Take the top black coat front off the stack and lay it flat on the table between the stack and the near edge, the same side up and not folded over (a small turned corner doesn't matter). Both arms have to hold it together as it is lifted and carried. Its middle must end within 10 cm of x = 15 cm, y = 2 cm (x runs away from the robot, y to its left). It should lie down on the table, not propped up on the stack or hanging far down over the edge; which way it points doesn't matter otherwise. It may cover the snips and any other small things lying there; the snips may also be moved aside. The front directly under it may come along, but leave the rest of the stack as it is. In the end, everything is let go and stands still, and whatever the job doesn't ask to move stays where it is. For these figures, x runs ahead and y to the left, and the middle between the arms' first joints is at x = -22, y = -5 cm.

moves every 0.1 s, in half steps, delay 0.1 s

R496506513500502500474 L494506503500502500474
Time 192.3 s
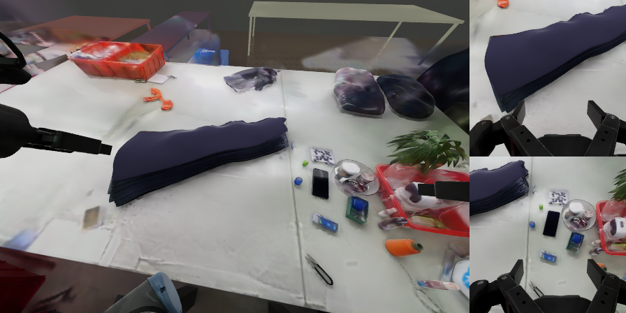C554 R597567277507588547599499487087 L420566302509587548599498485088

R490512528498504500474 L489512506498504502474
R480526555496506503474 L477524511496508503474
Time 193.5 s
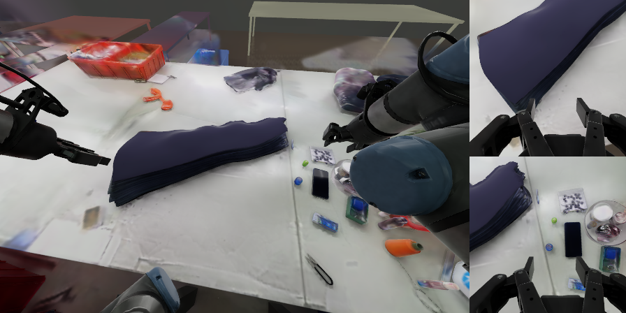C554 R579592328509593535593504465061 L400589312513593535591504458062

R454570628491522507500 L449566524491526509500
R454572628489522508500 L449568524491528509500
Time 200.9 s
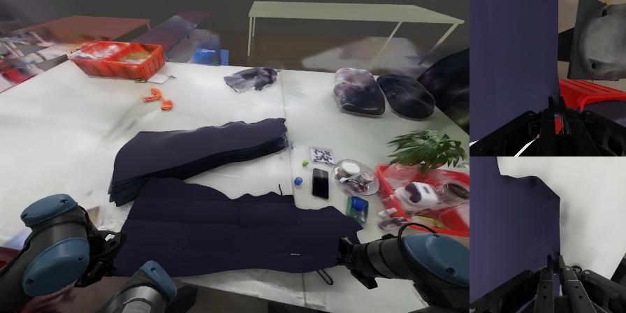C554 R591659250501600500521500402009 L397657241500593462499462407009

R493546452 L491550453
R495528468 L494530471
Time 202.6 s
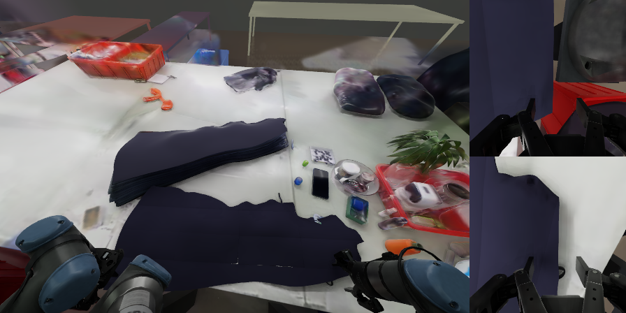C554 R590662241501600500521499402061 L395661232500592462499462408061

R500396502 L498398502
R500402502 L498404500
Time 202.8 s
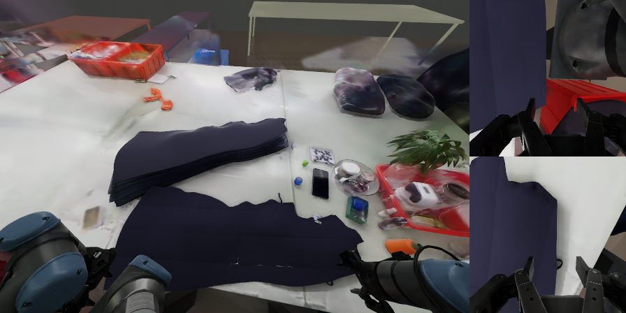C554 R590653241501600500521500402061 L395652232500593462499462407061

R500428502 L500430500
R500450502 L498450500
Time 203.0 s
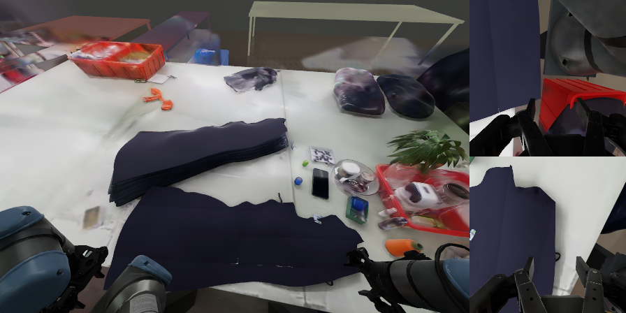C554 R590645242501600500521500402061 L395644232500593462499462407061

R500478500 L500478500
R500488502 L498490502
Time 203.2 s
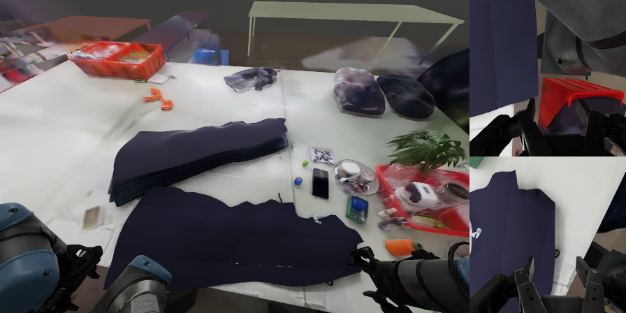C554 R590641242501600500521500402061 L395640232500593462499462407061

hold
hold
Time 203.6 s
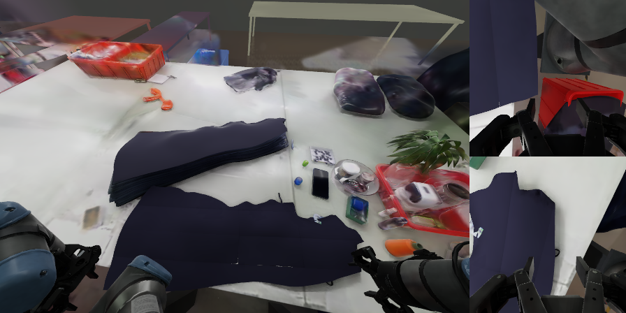C554 R590640242501600500521500402061 L395640232500593462499462407061

hold
hold
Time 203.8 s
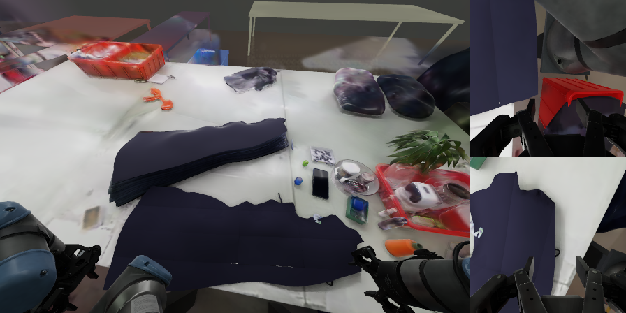C554 R590640242501600500521500402061 L395640233500593462499462407061

hold
hold
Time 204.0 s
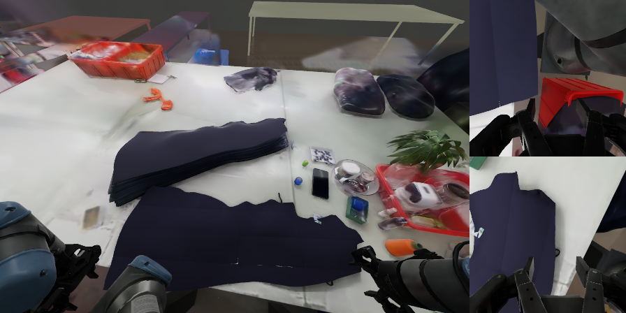C554 R590640242501600500521500402061 L395640233500593462499462407061

hold
hold
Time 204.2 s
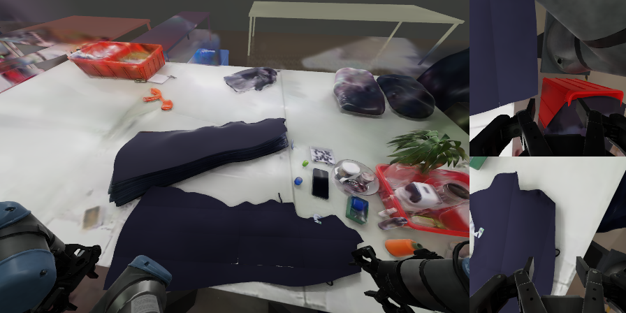C554 R590640242501600500521500402061 L395640233499593462499462407061

hold
hold
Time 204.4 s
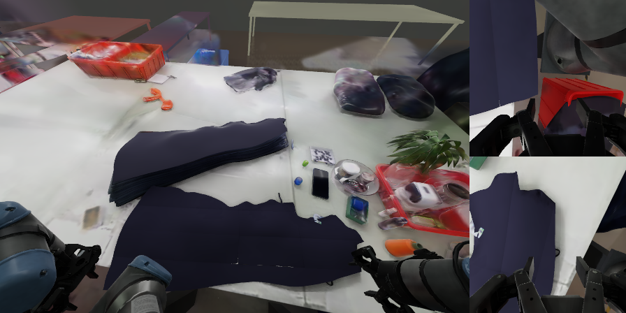C554 R590640242501600500521500402061 L395640233499593462499462407061

done
